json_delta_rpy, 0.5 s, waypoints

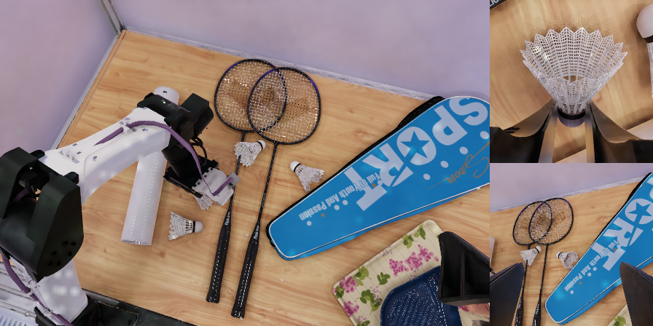R 256 -243 381, 97 16 -17, 9 -93 -36, 87. L 328 185 39, -23 -31 -92, -93 35 11, 22. Camera 145 6 745, 36 10 -93, 28 -96 0

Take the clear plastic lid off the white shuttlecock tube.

{"right": {"position": {"x": 0.0, "y": 0.0, "z": 0.1}}, "left": {"position": {"x": 1.3, "y": -9.1, "z": -13.3}, "rotation": {"roll": -3.4, "pitch": -0.3, "yaw": -0.2}, "grip": 0.14}}
